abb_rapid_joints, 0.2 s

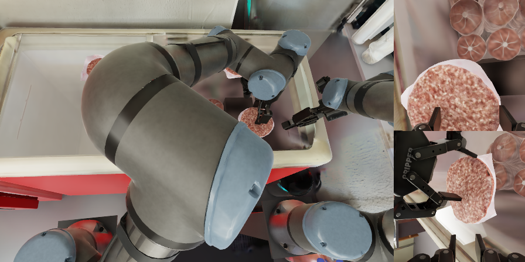R joints -107 -102 -133 -64 135 -39, 311 -338 34, -12 78 -62, 10 -61 -79, 26. L joints -133 -130 -84 -65 84 -124, 378 -262 -14, -18 3 -98, 97 -15 -18, 71. Camera 56 41 722, 35 -10 -93, -10 -99 7
T_ROB_R: MoveAbsJ [-107.3,-102.4,-133.1,-64.0,134.9,-39.2], vmax, fine, tool0;
T_ROB_R: g_MoveTo 25.8;
T_ROB_L: MoveAbsJ [-132.6,-130.3,-83.5,-65.0,84.3,-123.7], vmax, fine, tool0;
T_ROB_L: g_MoveTo 70.6;

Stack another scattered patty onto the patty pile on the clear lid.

T_ROB_R: g_MoveTo 26.1;
T_ROB_L: MoveAbsJ [-132.8,-129.8,-84.2,-64.6,84.2,-124.0], vmax, fine, tool0;
T_ROB_L: g_MoveTo 70.2;
